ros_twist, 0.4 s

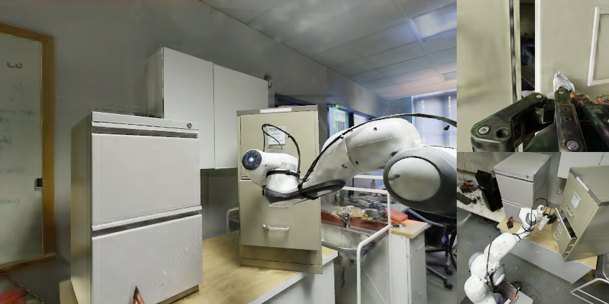R 754 -219 412, 54 -76 -35, -21 28 -94, 0. Camera 36 510 545, 82 -58 2, -58 -82 -2

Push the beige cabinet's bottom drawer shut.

twist: {linear: {x: 0.038, y: -0.045, z: 0.000}, angular: {x: -0.03, y: -0.01, z: -0.01}}
gripper: {position: 0.000}
